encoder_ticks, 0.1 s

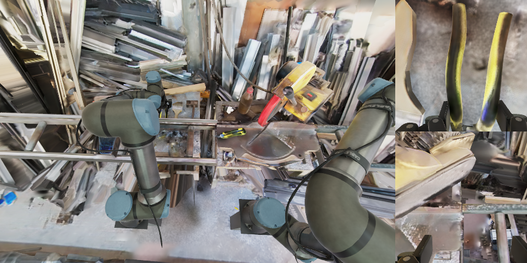R joints -130 -84 -92 -74 107 -37, 376 -690 419, 47 0 -88, 0 -100 0, 88. L joints -84 -119 -102 -48 89 175, 619 240 22, 0 0 -100, -19 98 0, 54. Camera -101 -21 1034, 49 2 -87, 4 -100 0
573,1090,1006,1209,3270,1630,88,1095,695,890,1505,3063,4037,54

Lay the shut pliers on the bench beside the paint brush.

573,1090,1006,1209,3270,1630,88,1096,692,883,1514,3063,4038,19
